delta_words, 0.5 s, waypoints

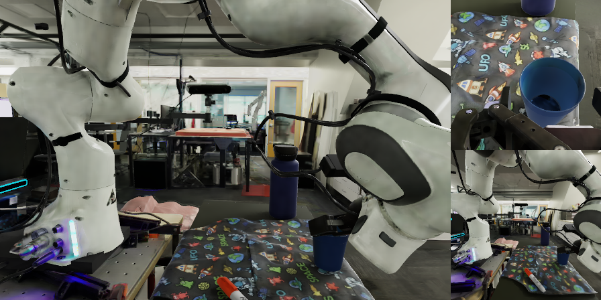R 231 229 512, -11 55 83, 99 1 12, 88. Camera 318, 0 12 99, 100 -2 0

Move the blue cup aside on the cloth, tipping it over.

R left 1 down 33 away 25 tipnear 2 tipright 1
